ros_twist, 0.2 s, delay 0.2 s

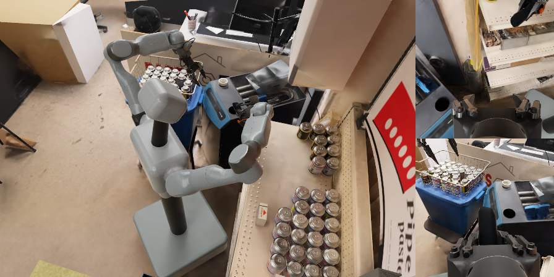R 487 66 127, 12 71 -70, 99 -17 -1, 37. L 415 364 144, 33 -50 -80, -83 -55 1, 79. Camera -179 -770 1267, 29 53 -80, 87 -49 0

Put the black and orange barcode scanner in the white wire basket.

right_twist: {linear: {x: -0.080, y: 0.176, z: -0.015}, angular: {x: -0.03, y: -0.02, z: 0.57}}
right_gripper: {position: 0.000}
left_twist: {linear: {x: 0.012, y: -0.151, z: 0.052}, angular: {x: -0.06, y: -0.03, z: -0.73}}
left_gripper: {position: 0.079}
